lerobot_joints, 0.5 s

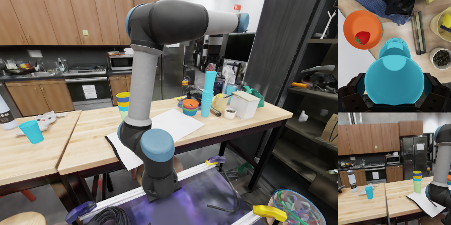R joints -248 -75 72 -86 -90 -53, 346 -506 328, 0 1 -100, -26 -97 -1, 71. Camera -360 127 520, 79 -38 -48, -43 -90 0
{"j1.pos": -248.4, "j2.pos": -74.9, "j3.pos": 72.2, "j4.pos": -86.4, "j5.pos": -89.9, "j6.pos": -53.3, "grip.pos": 84}

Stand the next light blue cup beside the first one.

{"j1.pos": -248.3, "j2.pos": -75.4, "j3.pos": 71.5, "j4.pos": -86.0, "j5.pos": -89.9, "j6.pos": -53.3, "grip.pos": 37}
